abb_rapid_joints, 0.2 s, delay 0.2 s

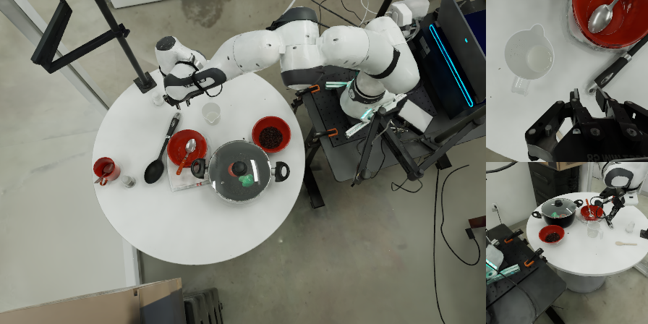R joints -2 56 -25 -82 41 127 38, 673 -219 105, 4 19 -98, 99 13 7, 35. Camera 626 450 1430, -8 -26 -96, -95 31 0
MoveAbsJ [-1.6,56.3,-25.2,-81.7,41.0,127.0,38.5], vmax, fine, tool0;
g_MoveTo 34.8;

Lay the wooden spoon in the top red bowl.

MoveAbsJ [-7.1,63.3,-25.5,-72.4,35.6,126.2,25.7], vmax, fine, tool0;
g_MoveTo 34.5;
